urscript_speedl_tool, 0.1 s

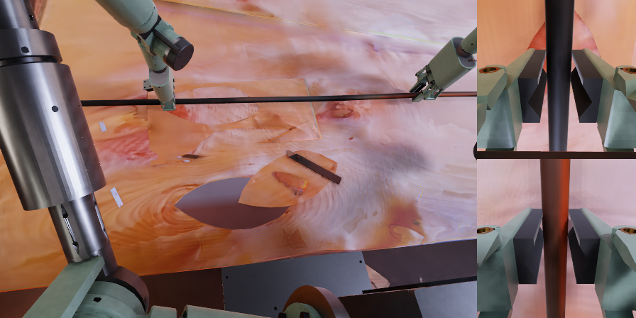R 609 727 605, -1 100 10, 9 10 -99, 17. L -148 718 536, -1 97 24, -8 -24 97, 17. Camera 755, 6 89 44, 100 -6 0

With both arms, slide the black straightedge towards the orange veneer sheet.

speedl(in_tool([-0.005, 0.022, -0.002, 0.00, -0.01, -0.03]), a=5) # right
rq_move(255) # right
speedl(in_tool([0.003, -0.040, -0.012, 0.00, 0.00, -0.04]), a=5) # left
rq_move(255) # left
